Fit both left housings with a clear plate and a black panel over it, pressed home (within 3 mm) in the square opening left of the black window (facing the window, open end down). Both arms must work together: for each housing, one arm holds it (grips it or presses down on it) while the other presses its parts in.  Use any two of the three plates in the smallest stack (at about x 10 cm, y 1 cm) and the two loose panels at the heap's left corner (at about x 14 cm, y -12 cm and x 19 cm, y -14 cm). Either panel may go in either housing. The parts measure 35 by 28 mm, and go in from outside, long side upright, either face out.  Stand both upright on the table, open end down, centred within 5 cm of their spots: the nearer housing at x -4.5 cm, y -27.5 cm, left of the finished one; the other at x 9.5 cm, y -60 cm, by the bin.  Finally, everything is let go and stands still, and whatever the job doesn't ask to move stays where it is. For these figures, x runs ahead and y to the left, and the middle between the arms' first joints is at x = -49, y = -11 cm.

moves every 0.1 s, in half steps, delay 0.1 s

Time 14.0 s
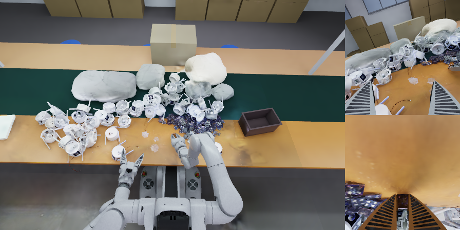C557 R508839427482560578403501476021e549712352 L441788369504534594595528486118e383729229

hold
hold
hold
R500500500500500500514
R500500500500500500514
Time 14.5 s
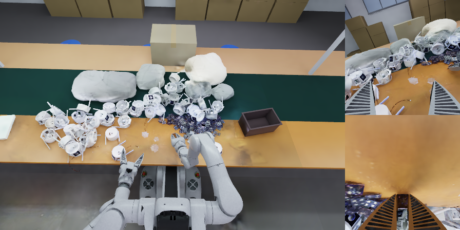C557 R508840427482560578403501477027e549712352 L441788369504534594595528486118e383729229

R498500499500500500508
hold
hold
hold
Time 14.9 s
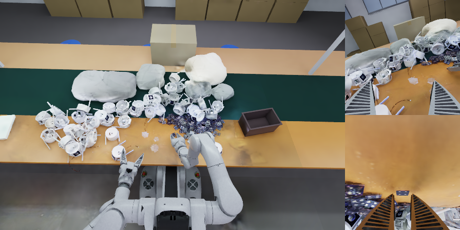C557 R508840427482560578403501477034e549710352 L441788369504534594595528486118e383729229

R498480499
R500460497
R502430494
R503412490e535422495
R506438499492528535500e601484502
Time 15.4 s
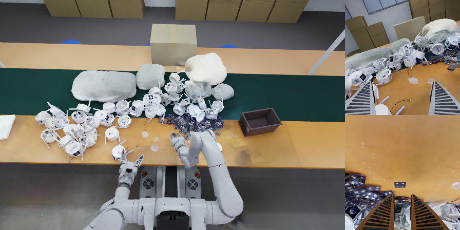C557 R506829423480560577403500475034e555707352 L441788369504534594595528486118e383729229

R516476508483558569500
R528500510480570582500
R530510501477570582500
R534516499474568582500
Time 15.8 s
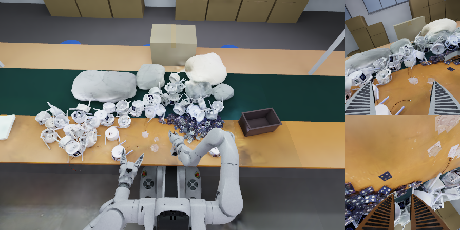C557 R503823425479559578417447518034e577719349 L441788369504534594595528486118e383729229

R537522496476568581500
R539528490474570579500
R536538481471568580500
R533546475471566580500e519668384
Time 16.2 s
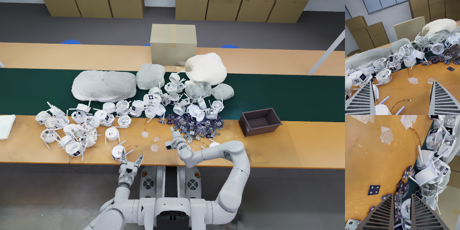C557 R505819428479557579479418554034e591748335 L441788369504534594595528486118e383729229

R528556469470564578500e489662377
R520562462469564583500e461652373
R512558463469566586500e434638372
R502558460468566587500e408622372
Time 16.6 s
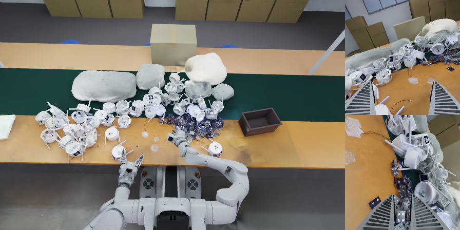C557 R510819430481557580551436558034e586775314 L441788369504534594595528486118e383729229

R490554458469564588500
R479548460471560587500
R475536467473560587500
R476524475484534551500
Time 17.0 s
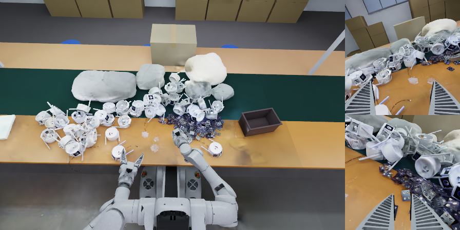C557 R512824427482558579596492528034e568790295 L441788369504534594595528486118e383729229

R475518480492508516500
R488506493
R494502495
R495502496
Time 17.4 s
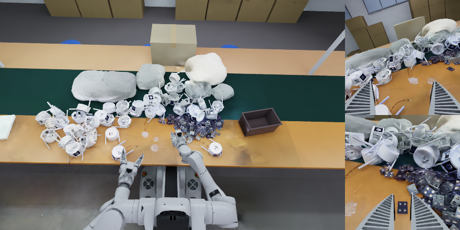C557 R509826425481560578597500525034e560793289 L441788369504534594595528486118e383729229

R495502496
R497502497
hold
hold
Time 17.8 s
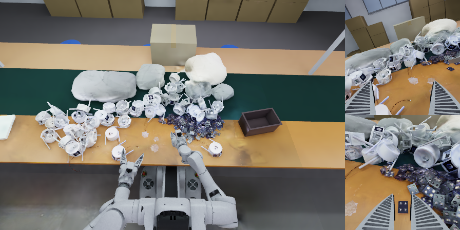C557 R509826424480560578597500525034e560792290 L441788369504534594595528486118e383729229

R492496501499498502500e502500504
R473484504500494503500e504496514
R453468511505490504500e507494526
R427456510506486505500e513490539
R414444510505482507500e517484552
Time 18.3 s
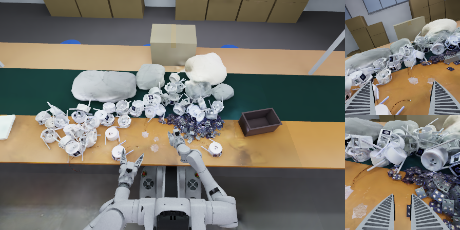C557 R498822424473558576595503531034e561791295 L441788369504534594595528486118e383729229

R407434510505480507500e521476566
R408432505505480504500e525470574
R413436499504478501500e528462580
R424442498503478500500e531454582
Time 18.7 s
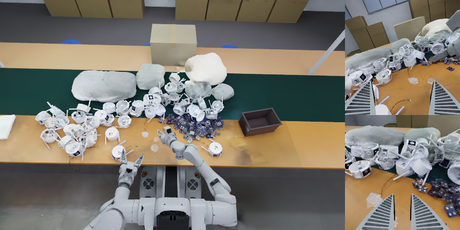C557 R477811422458557571588507547034e565785308 L441788369504534594595528486118e383729229

R441452493500482497500e533446583
R459462493495484493500e534438585
R483472496493488492500e537430581
R507478503493494489500e539424576
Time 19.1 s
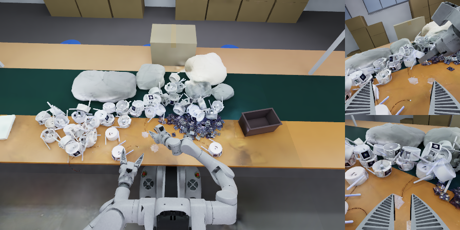C557 R466806416450562561581508558034e571774323 L441788369504534594595528486118e383729229

R529486508491498485500e539418570
R547488518490502484500e538414564
R564490523490508484500e537412556
R577486526490512484500e537414546
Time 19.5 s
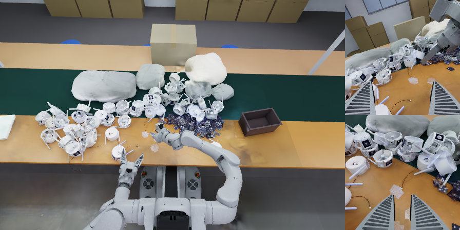C557 R473807414457573553581506558034e579759335 L441788369504534594595528486118e383729229

R584482530489516486500e535416536
R586480531490518487500e531422528
R583480528492518488500e529430521
R575480525493516489500e527440514
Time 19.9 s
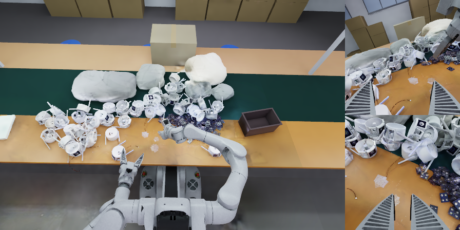C557 R488806417470582549587503549034e585745341 L441788369504534594595528486118e383729229

R564480523495514493500e521452509
R549482519497512495500e516464505
R533490514498508496500e510478503
R514494509e506490499
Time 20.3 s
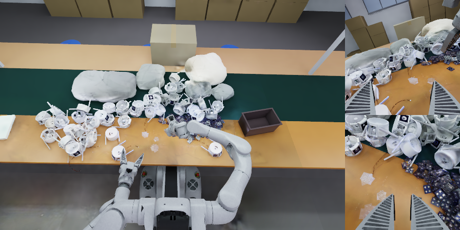C557 R497803419477585548591501542034e588737343 L441788369504534594595528486118e383729229

R507500503
R506502502
R504502501
R504502501
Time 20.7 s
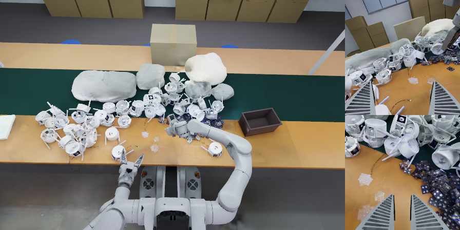C557 R498803420477585548591501542034e588736343 L441788369504534594595528486118e383729229

R504504501
R502502501
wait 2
R491508498500494500511 L499514520489494491500
R482516493498486499511 L497528539477490481500
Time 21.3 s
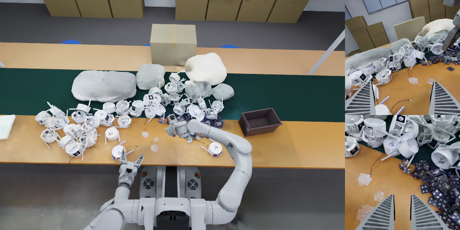C557 R498804419477585548591501542039e588735344 L441792369503538592596524487118e383733231

R479522494498482499505e498476509 L496516556478488480500
R479520494498482499500e498470509 L495512560481488479500
R479504504501484498500 L493510566481488479500
R479510501500482497500 L489510568480486481500e485558617
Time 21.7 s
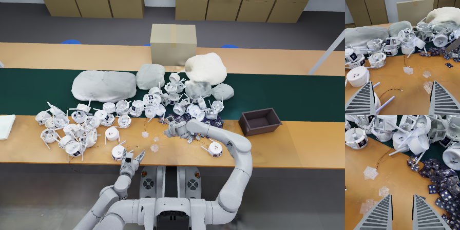C557 R494808418472586543585501553043e588733345 L441799378504556583600504493118e383748244

R478520495500482497500 L489510568480486481500e476522625
R479520494500482497500 L488512565480488481500
R479522491498482499500e487492507 L488514565480486481500
R481522492497482497500e487492507 L487516564478486480500e460406609
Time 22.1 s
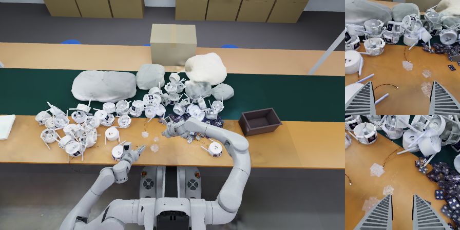C557 R490813416468587538577501563043e585732346 L441805389507569572599487502118e379749266

R480516496500482497500 L482520563477486481500
R479518494500482497500 L484520561477486481500
R479522491497482497500 L485512565478486480500e495424589
R479522491497484497500 L484506570480486481500e500436585
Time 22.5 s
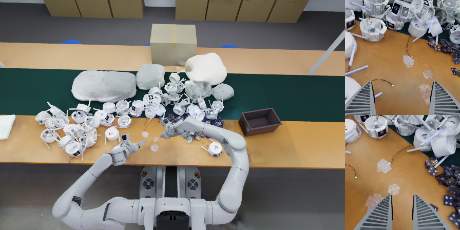C557 R485816415465588533569501572043e582732347 L442814397515581556595472515118e375737284

R481520492500484497500 L473500571480484484500
R481520492500482497500 L479492573482484481500
R481524495498484499500 L480492556483484483500
R481524498498488499500 L479496535482484488500e508468553
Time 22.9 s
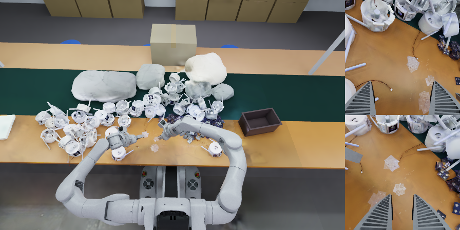C557 R481821414462588528560501580043e578732348 L437818406520588542588465532118e376732298

R484528500498492499500 L463490517484484495500e501440537
R486532501 L444476511487480500500
R487534503 L437474492488480506500
R487532503 L432472479488482511500
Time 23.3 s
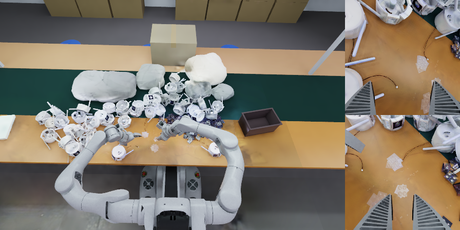C557 R479826415462589526558501582043e575734349 L430822403517594530583470547118e377722304

R490524502 L448462494495486509500
R492520501 L452446502501486508500
R493520502 L449454484498486512500
R493520502 L443444485499486514500
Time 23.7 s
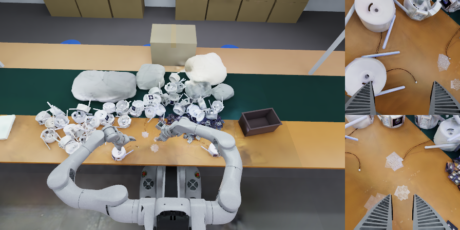C557 R477830415462589526558501582043e573736349 L421822394508597522581480555118e376710305

R494514501 L459444500502490510500e501426493
R494512501 L445446489500488513500e504418488
R496514502 L439442484499486514500e513400490
R496514502 L436442484500484516500e514406489
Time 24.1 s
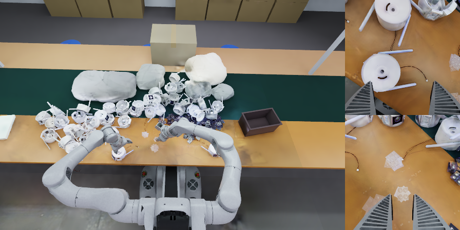C557 R477832416462589526558501582043e571737348 L416821388503598518579487559118e377700305

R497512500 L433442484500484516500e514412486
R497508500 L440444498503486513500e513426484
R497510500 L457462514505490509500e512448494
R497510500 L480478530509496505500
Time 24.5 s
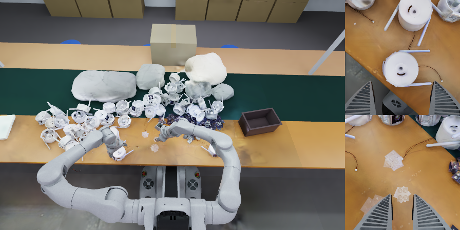C557 R476834416462589526558501582043e570738348 L407816385494599516575494565118e379691305

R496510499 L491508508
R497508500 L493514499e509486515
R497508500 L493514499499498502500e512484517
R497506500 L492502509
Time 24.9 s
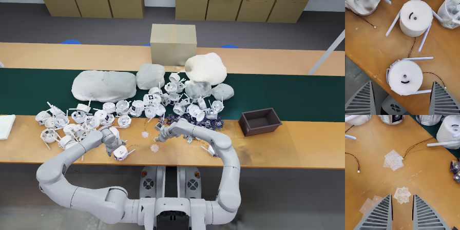C557 R476835416462589526558501582043e570738348 L406818386493598517575494566118e380688306

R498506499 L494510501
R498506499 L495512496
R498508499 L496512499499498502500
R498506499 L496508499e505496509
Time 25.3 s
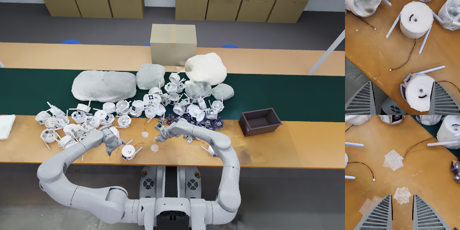C557 R475835417462589526558501582043e569739348 L405820385493598516575495566118e381687307

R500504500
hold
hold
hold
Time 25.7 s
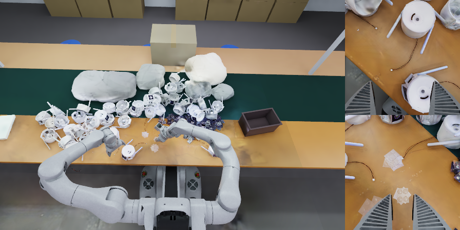C557 R475836417462589526558501582043e569739348 L405820385492598516575495566118e381687308

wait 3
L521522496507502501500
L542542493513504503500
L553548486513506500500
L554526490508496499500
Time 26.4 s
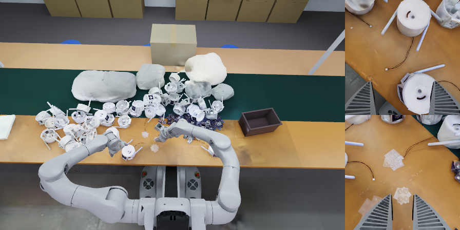C557 R475836416462589526558501582043e569739348 L411826385492597524576491564118e381689309

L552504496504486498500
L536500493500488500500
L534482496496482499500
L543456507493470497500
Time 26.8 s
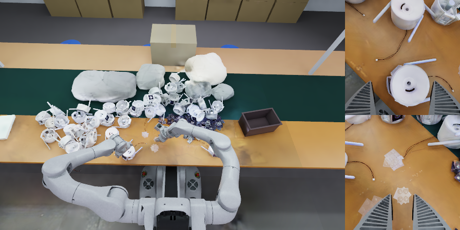C557 R475836417462589526558501582043e569739348 L420824386491596525568488573118e382689313

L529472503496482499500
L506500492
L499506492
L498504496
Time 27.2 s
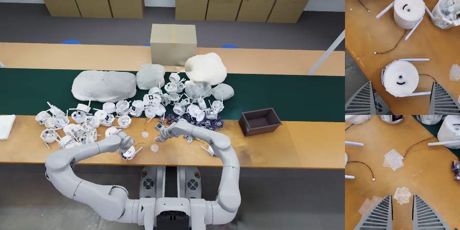C557 R475836417462589526558501582043e569739348 L423820387489597522561489578118e385687316

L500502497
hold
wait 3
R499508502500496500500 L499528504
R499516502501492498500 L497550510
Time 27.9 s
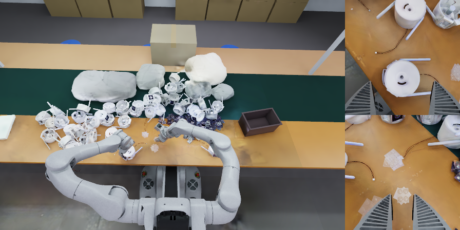C557 R475837417461589525557501582043e569739348 L423822387490597522562489578118e385688318

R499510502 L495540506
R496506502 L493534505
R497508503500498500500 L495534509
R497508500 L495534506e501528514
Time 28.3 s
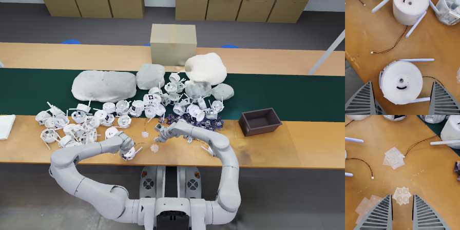C557 R475839417461589525554500584043e568739348 L422830389489597522562489578118e387691322

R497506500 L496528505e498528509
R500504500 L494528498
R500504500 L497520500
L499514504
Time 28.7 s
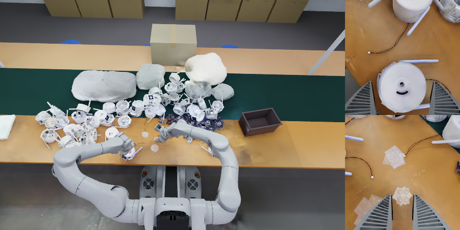C557 R475840417461589524554500584043e567740348 L422834389489597522562490578118e387694324

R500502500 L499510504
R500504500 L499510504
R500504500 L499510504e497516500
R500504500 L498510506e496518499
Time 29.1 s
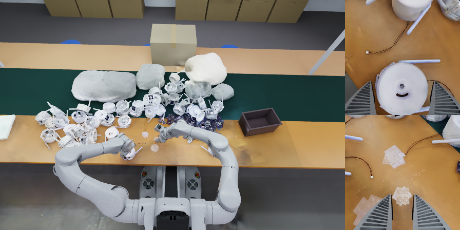C557 R475841417461589524554500584043e567740348 L422836390489597522562489578118e388695325

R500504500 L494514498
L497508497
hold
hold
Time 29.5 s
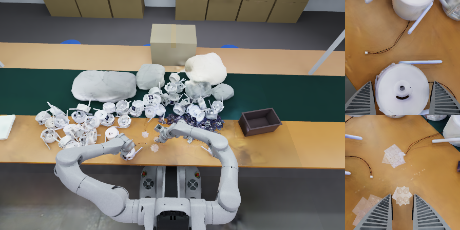C557 R475841417461589524554500584043e567740348 L421838390489597522562490578118e387697325

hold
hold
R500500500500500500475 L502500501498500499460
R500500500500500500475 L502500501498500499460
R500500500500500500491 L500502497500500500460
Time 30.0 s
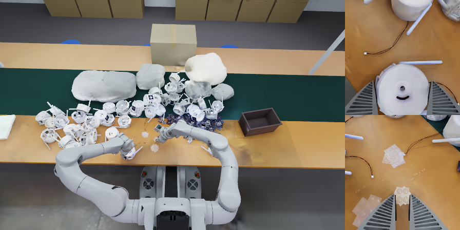C557 R475841417461589524554500584025e567740348 L421838390489597521562490578109e387697325

R500500500500500500494 L501500498500500500460
R500500500500500500494 L500500500500498500460
R500500500500500500494
R500494500500500500504 L500478500
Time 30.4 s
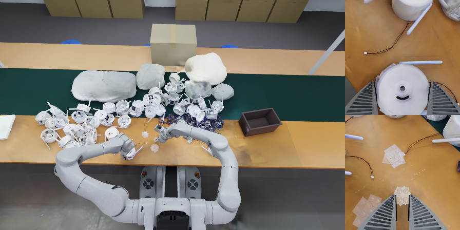C557 R475841417461589524554500584025e567740348 L421838390489597521561489578109e387696324

R500490500 L500454500
R500484500500498500500 L503434505501506498490
R502480501 L507426508503510500490
R502484501 L504446511504506501490
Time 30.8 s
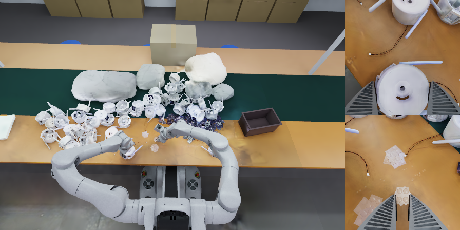C557 R475839417461589524553500585025e568739348 L422827390490597521564490576109e385694320

R506482499500496503500 L512470517508516499490
R508476499500494503500 L519486521513530500490
R516470503503490503500 L524486525514536499490e494486482
R517468501505488504500 L525486523514536499490e497482485
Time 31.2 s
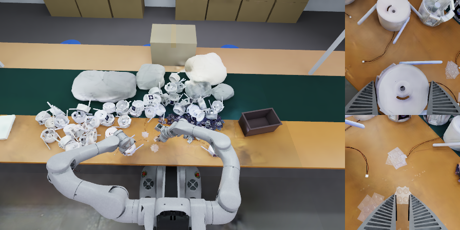C557 R476836416459588522549501587025e571737348 L425825392495596529576485563109e383692315

R520466504503488505500 L525476536517536498490
R522466502503488505500 L525480533517534498490
R520464504503488505500 L520486526514534499490
R520464501503488505500 L521488525514534499490
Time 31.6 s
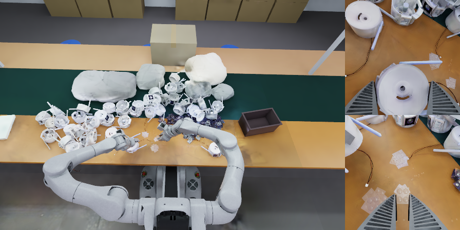C557 R480830415453586520540501592025e578733348 L431821398505592540589478539109e381691312

R520466504506488505500 L521488525514534499490
R519466502506488505500 L522488523514534499490
R520466501503488505500 L520488524513534500490
R520464501503488505500 L520488524513534500490
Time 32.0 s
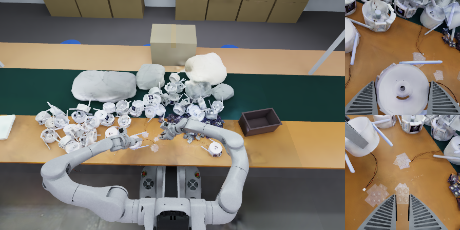C557 R483824415449584517531499595025e585730346 L436819403517587546596474513109e380692310

R519464502505488504500 L520490524513534500490e493512492
R517466501505486504500 L520492524514534499490e494514495
R516466500503486505500 L517502514511534499490
R516464500503488505500 L519498515513534500490
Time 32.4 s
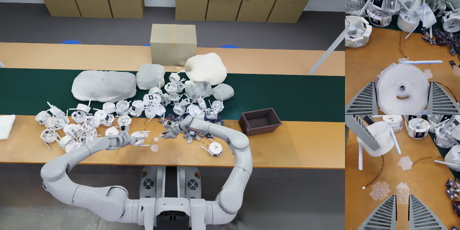C557 R487819414445582514522498598025e590726345 L441817407530582549595474486109e380693310

R516464500503488505500 L520494519513534500490
R515466497503488505500 L520494519513534500490
R514466496502488504500 L519494521514534501490
R511466496501488506500 L519492521516534500490
